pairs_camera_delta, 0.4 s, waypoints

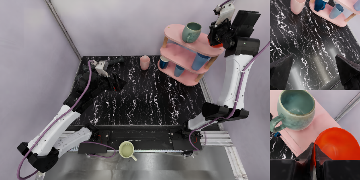R 392 -281 608, -1 -64 77, 94 -26 -21, 4. L -93 -52 663, 56 -52 64, 80 16 -58, 87. Camera 855, -2 -51 -86

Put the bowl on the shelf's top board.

R: position x=+7 y=-1 z=+38 rotation rx=-2.1 ry=-1.5 rz=-3.8 grip=-4 | L: position x=+0 y=+0 z=+0
